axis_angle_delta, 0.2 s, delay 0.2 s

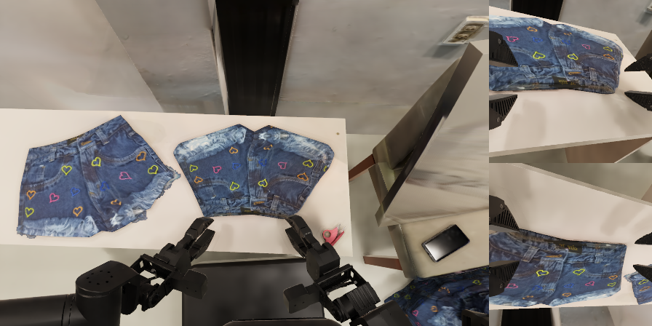R 263 -102 66, 65 35 -67, 70 7 71, 38. L 266 123 64, 60 -48 -64, -73 1 -69, 37. Camera 215 27 913, 26 -1 -97, -4 -100 0

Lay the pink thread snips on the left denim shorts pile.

right position: 5.2 -0.1 2.4; rotation: -0.73 0.12 0.68 31.0; gripper: 5.5
left position: 0.8 6.0 1.1; rotation: -0.54 0.84 0.05 25.2; gripper: 4.0
